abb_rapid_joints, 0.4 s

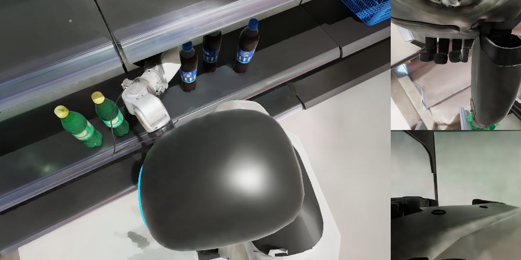R joints -67 -4 -56 -24 -30 56 -64, 185 -474 282, 39 -92 1, -92 -39 1, 61, tips -46 64 198, -47 142 205, -40 77 130, -64 82 125, -80 90 121. L joints -8 25 -13 9 0 -22 46, 310 195 156, 84 -52 -15, 54 81 24, 104, tips 6 43 197, 11 170 209, 21 89 128, 40 92 130, 61 100 128. Camera 114 28 785, -6 -38 -92, -99 14 0
T_ROB_R: MoveAbsJ [-67.4,-4.0,-56.3,-24.5,-30.1,56.0,-64.0], vmax, fine, tool0;
T_ROB_R: g_MoveTo 61.4;
T_ROB_R: Set_thumb [-46.5,64.0,197.6];
T_ROB_R: Set_index [-46.6,141.8,205.1];
T_ROB_R: Set_middle [-39.8,76.9,129.6];
T_ROB_R: Set_ring [-63.9,82.0,124.5];
T_ROB_R: Set_little [-80.4,89.7,121.1];
T_ROB_L: MoveAbsJ [-8.0,24.6,-13.1,8.6,0.4,-21.5,46.0], vmax, fine, tool0;
T_ROB_L: g_MoveTo 104.0;
T_ROB_L: Set_thumb [5.6,43.5,197.1];
T_ROB_L: Set_index [10.7,169.7,208.8];
T_ROB_L: Set_middle [21.1,89.2,127.5];
T_ROB_L: Set_ring [39.8,91.9,129.5];
T_ROB_L: Set_little [61.0,99.7,128.3];

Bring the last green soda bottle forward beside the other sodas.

T_ROB_R: MoveAbsJ [-67.4,-4.4,-59.1,-20.1,-28.4,51.6,-65.4], vmax, fine, tool0;
T_ROB_R: g_MoveTo 67.7;
T_ROB_R: Set_thumb [-46.4,64.4,197.6];
T_ROB_R: Set_index [-46.6,141.4,205.1];
